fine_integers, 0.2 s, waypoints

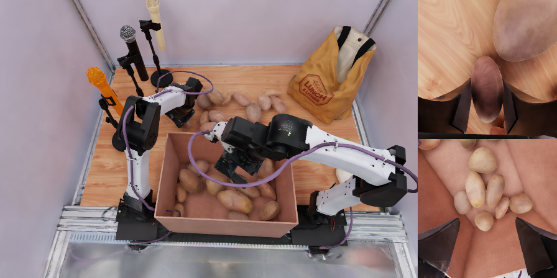R 81 -40 257, 19 37 -91, 87 -49 -1, 91. L 391 199 20, 28 40 -87, 81 -58 -1, 43. Camera -200 15 947, 48 6 -88, 3 -100 -5
8079,-3990,25712,-24757,-14478,-5306,9106,39101,19875,2029,-25191,-12956,-6491,4299

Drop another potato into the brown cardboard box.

11392,-6624,30331,-25864,-12450,-6397,9120,38638,19215,6078,-25197,-12901,-6515,0
